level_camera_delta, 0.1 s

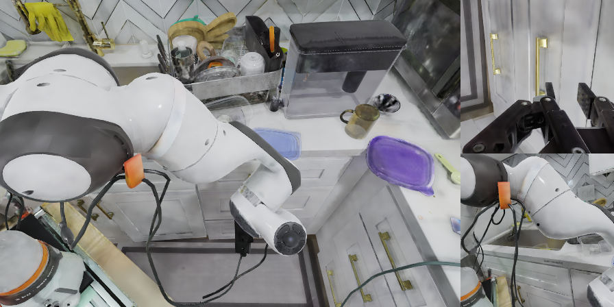R 105 767 349, -5 83 55, -3 -56 83, 30. Camera 569, 0 79 61, 100 0 0

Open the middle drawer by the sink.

R514542519512501498499
